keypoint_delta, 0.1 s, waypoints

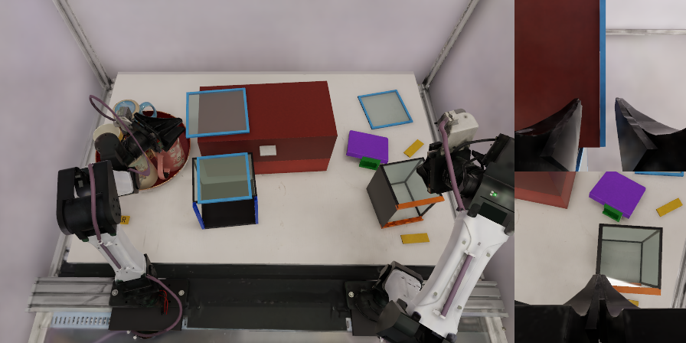R 348 675 383, -21 58 79, 97 0 26, 0. L -230 788 589, 64 1 77, 0 -100 1, 35. Camera 981, -1 87 49, 100 1 0

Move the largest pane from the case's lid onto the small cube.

R500500500500500500500500500 L505503510501500499500500500
